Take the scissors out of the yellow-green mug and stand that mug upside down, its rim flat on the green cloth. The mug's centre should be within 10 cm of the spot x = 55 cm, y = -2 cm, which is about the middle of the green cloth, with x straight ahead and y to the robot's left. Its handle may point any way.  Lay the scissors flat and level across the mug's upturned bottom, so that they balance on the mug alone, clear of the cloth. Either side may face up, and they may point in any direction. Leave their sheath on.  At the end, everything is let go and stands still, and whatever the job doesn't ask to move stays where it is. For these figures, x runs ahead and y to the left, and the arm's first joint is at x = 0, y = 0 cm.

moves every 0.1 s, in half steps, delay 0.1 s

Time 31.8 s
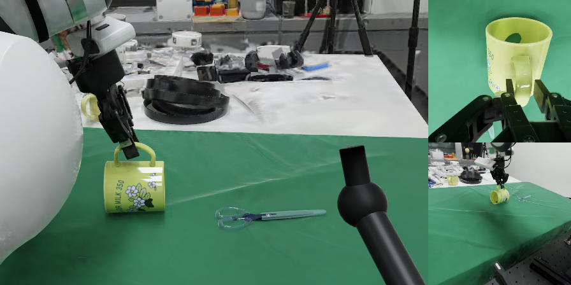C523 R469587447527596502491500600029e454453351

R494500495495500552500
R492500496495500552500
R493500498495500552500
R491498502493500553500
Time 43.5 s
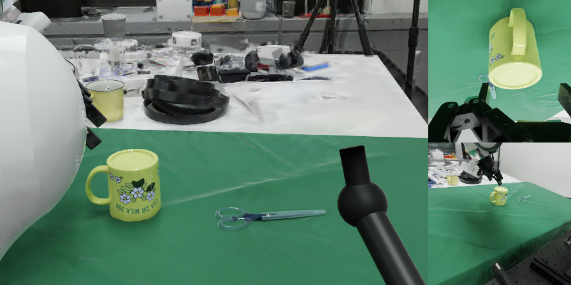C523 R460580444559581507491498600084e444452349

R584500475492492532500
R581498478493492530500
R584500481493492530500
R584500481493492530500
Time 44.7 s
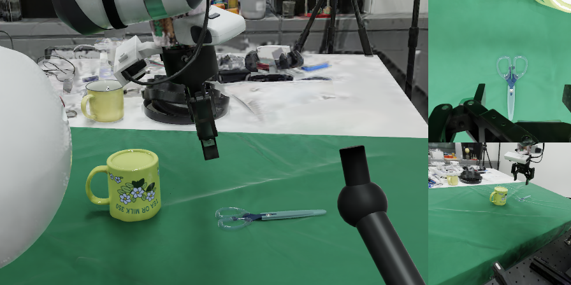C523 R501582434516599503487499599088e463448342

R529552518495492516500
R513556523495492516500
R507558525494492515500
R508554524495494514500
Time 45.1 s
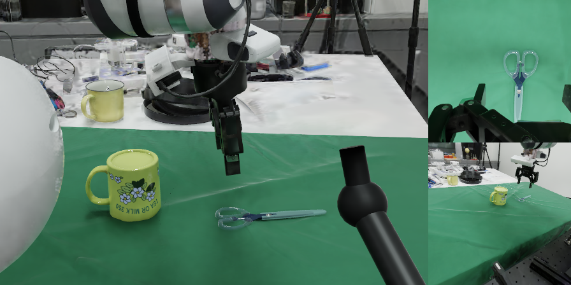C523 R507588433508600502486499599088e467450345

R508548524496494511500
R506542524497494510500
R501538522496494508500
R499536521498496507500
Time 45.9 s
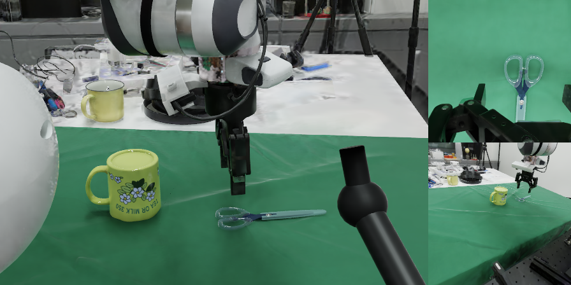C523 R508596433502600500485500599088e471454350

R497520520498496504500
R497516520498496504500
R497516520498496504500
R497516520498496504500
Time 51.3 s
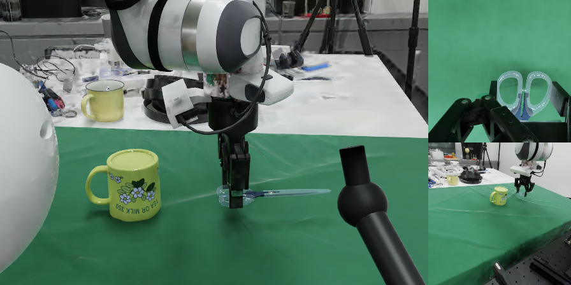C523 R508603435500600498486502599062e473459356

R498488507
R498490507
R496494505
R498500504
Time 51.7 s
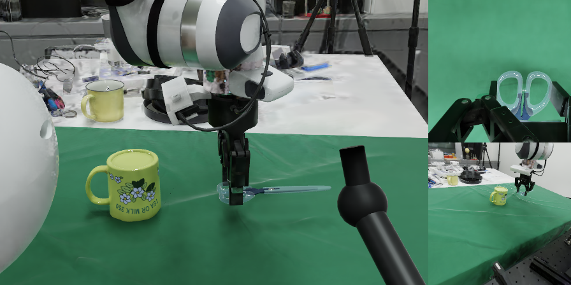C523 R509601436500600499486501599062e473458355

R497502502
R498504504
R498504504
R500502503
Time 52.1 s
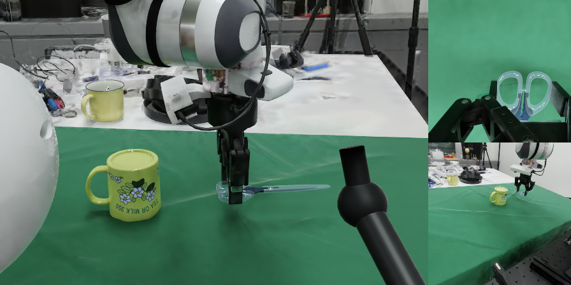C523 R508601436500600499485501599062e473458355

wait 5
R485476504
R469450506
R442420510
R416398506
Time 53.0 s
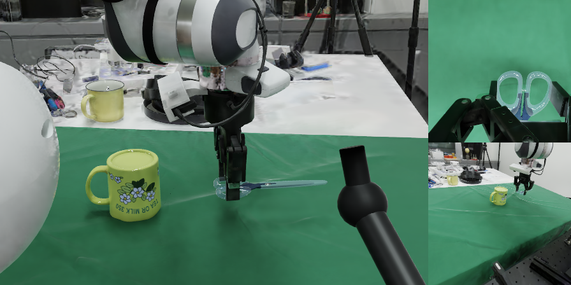C523 R506599437500600501484499599062e471457354

R404402500
R402416497497506500490
R408434492497506500490
R413456492494506499490
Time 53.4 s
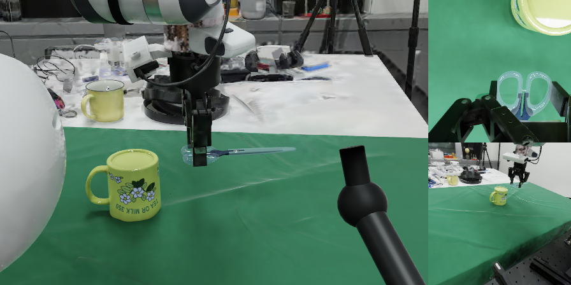C523 R493586441499600502483498598062e465451348

R411472493494506499490
R412480494496506498490
R410488498496506498490
R410494498495506496490
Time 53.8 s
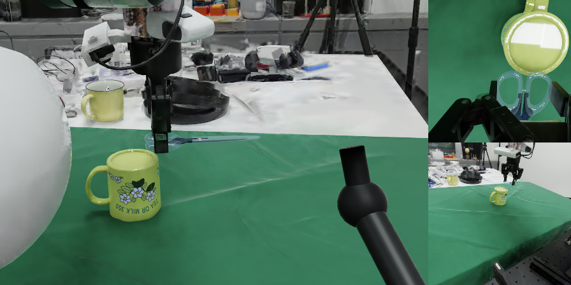C523 R480582442499600502483498598062e461449345

R416496499495506496490
R445496497495504496490
R458504497496504495490
R468510497496504495490
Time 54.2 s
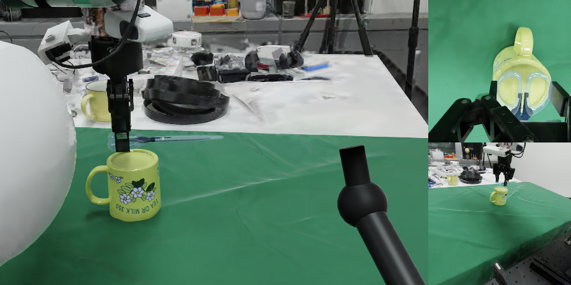C523 R464582443498600501483498599062e457449345

R470514498496506495490
R473516501496504495490
R481522505498504494490
R491526505498504494490
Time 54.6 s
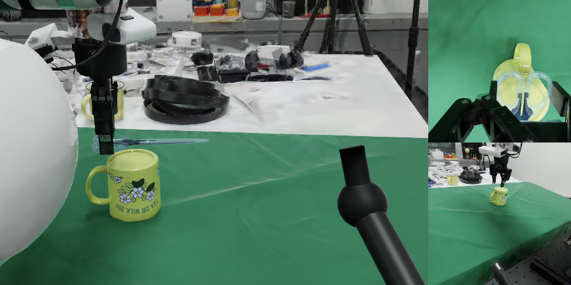C523 R459583442497600500483499599062e456449345

R498528507498504494490
R500528507499504496490
R503522508499504496490
R506522508501504494490
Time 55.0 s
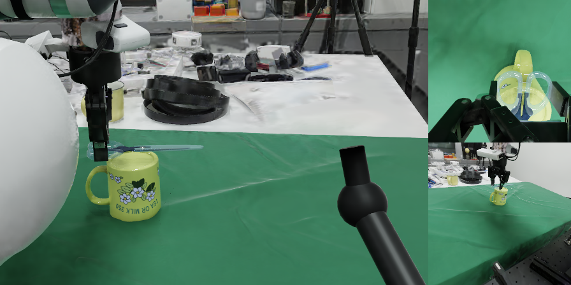C523 R457586442498600500483500599062e456450347

R506522508501504494490
R506520508501504494490
R505516506498504494490
R505512506498504494490
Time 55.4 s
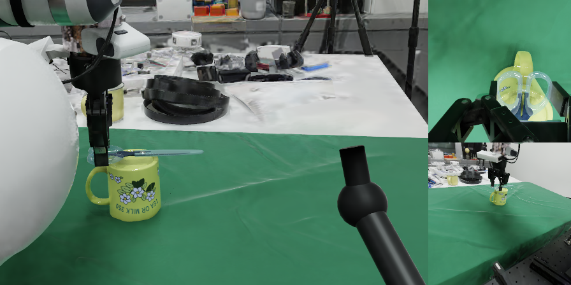C523 R457588442498600500484500599062e456451348

R506508508499504496490
R506506508499502496490
R506506508
R506506508
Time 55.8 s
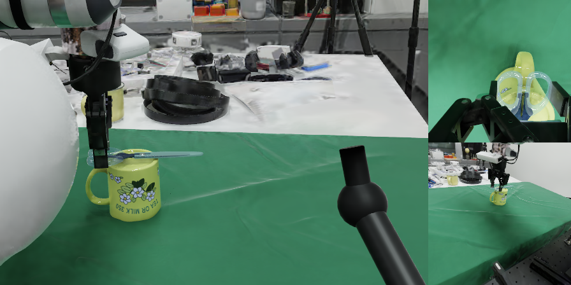C523 R457589442498600500484500599062e456451349

R505504509
R503502510
R502500509
R501500504
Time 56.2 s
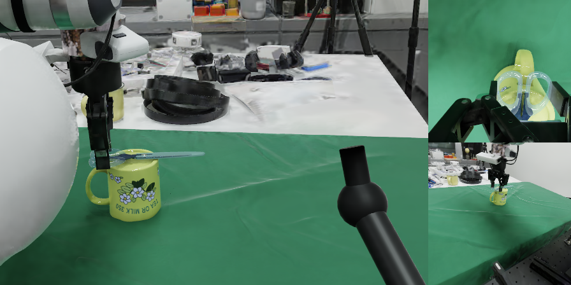C523 R457589443500600500485500599062e456451349

hold
hold
hold
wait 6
R500498497500500500518
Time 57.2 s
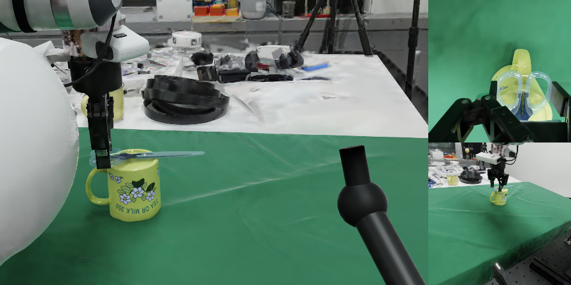C523 R457590444500600500485500599062e456452350

R500498497500500500518
R500498497500500500518
R500498497500500500512
hold
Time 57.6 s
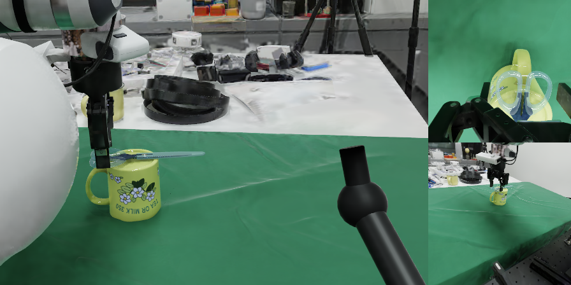C523 R457590444500600500485500599079e456452350

hold
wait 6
R500482497500500500507
R500464497500500500507
R500438497500500500505
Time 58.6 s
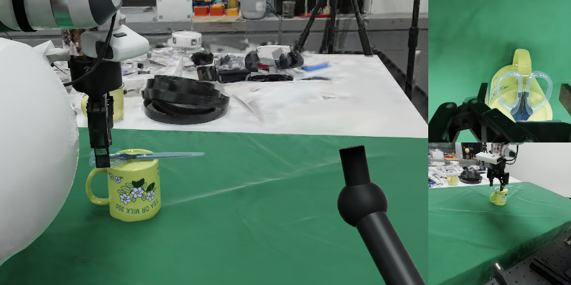C523 R457589443500600500485500599085e456451349

R500420500
R498400501
R497388502
R496416501
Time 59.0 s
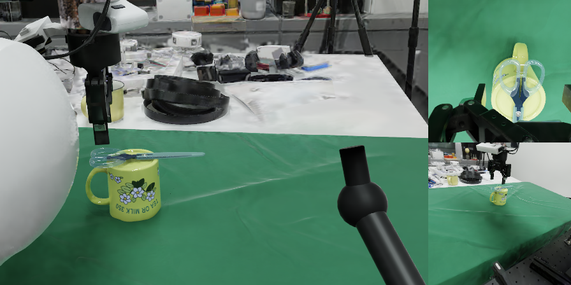C523 R458578443501600499485501599087e455448343

R494450502
R491484502
R491504505
R491510505
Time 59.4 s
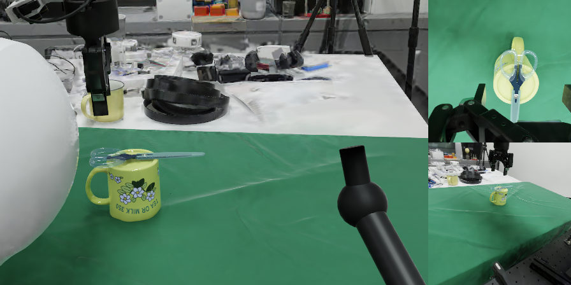C523 R459568443502600500485500599087e454445337

R491510505
R489510506
R492508506
R495506506
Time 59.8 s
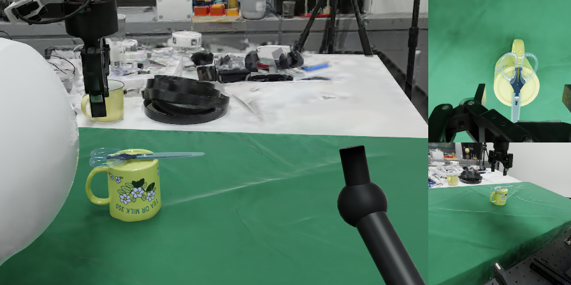C523 R458569442501600499485501599087e454446338

R499502508
R502498509
R502498509
R502498509
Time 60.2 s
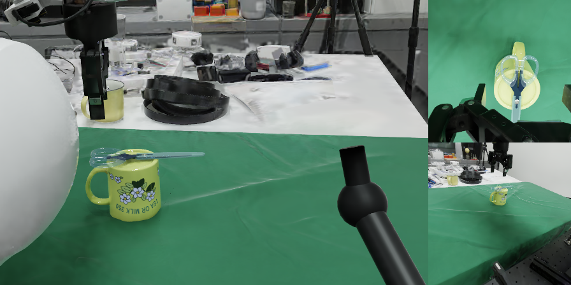C523 R457570442500600499485501599087e454446338

R499500506
R500500503
hold
hold
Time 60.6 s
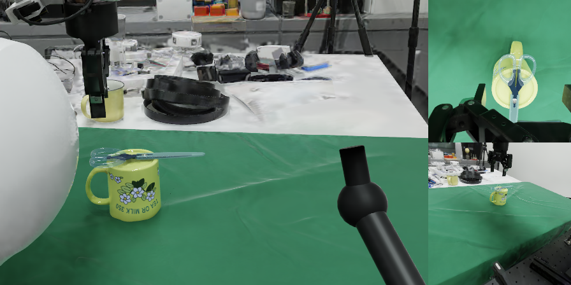C523 R458569443500600499485500599087e455446339

hold
hold
hold
hold
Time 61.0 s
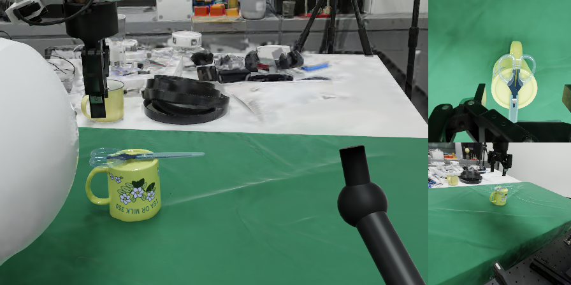C523 R458569443500600500485500599087e455446339

hold
hold
hold
hold
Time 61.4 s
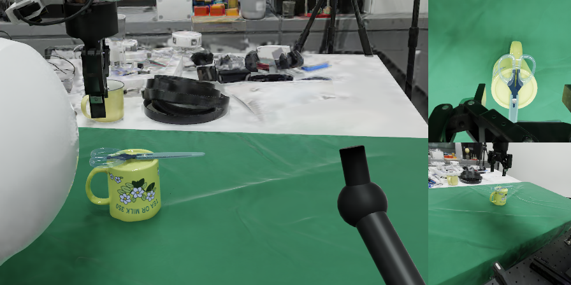C523 R457569443500600500485500599087e455446339

hold
hold
hold
hold
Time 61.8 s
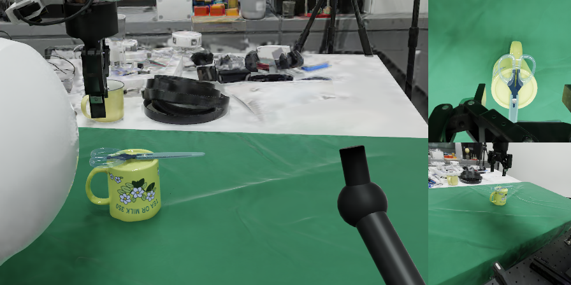C523 R457569443500600500485500599087e455446339

done
